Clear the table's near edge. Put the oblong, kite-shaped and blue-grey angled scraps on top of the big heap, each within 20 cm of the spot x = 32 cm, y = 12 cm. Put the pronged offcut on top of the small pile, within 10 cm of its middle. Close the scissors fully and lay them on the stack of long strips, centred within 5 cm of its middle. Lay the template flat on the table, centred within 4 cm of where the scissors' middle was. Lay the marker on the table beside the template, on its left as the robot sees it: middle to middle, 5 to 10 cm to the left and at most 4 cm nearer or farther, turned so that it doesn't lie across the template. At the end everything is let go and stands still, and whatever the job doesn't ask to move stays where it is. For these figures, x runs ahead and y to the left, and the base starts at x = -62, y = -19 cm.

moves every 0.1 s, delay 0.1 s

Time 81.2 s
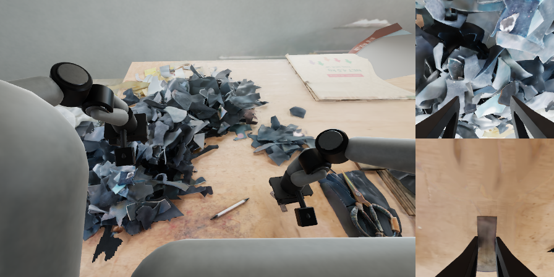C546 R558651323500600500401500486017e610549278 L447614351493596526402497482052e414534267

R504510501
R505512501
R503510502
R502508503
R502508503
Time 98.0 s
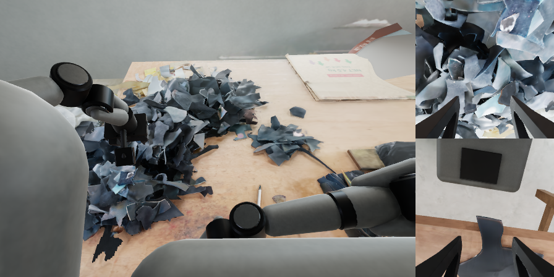C546 R502656276503599489401501485049e587574287 L447614351493596526402497482052e414534267

R498505499
R498504499
R498503498
R498502498
R498503498
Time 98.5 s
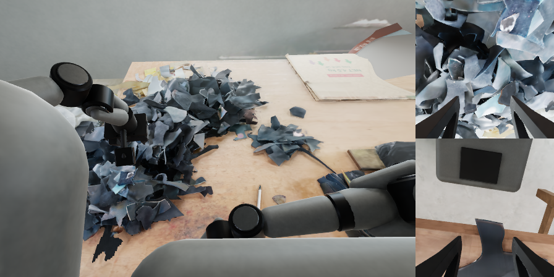C546 R502658276503599489401501486049e586575286 L447614351493596526402497482052e414534267

R498502498
R498502498
R498502498
R498502499
R498502498
R498502498
R498502498
R498502498
R498502498
R498502498
R498502498
R498502498
R498502498
R498502498500500500460
R498502498500500500460
R501502499500500500464
R502501500500500500485
R502501501
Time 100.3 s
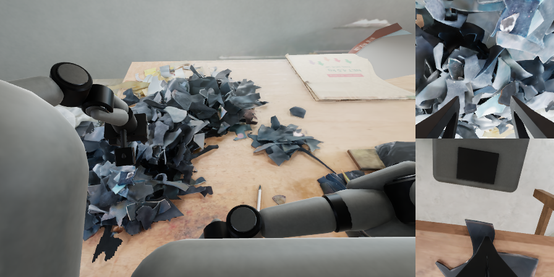C546 R500658276502599489401500485000e585575286 L447614351493596526402497482052e414534267

R502501500
R502501500
R502490501
R502479501
R507467510
R508460519
R507473518
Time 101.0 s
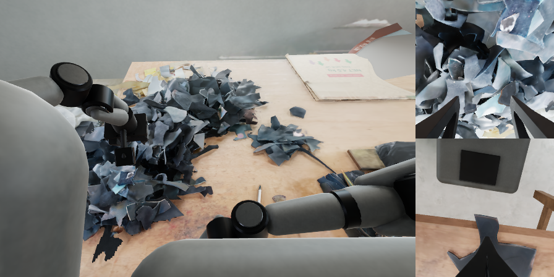C546 R502653275502599488401500485000e588573286 L447614351493596526402497482052e414534267

R504489507
R499496496
R497496496
R497495496
R497495496
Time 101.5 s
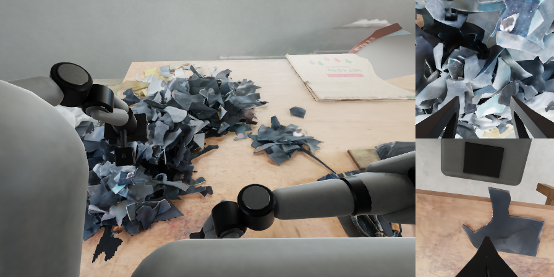C546 R505648282503600491401501486000e590568288 L447614351493596526402497482052e414534267

R497496497
R498498499
R499498500
hold
hold
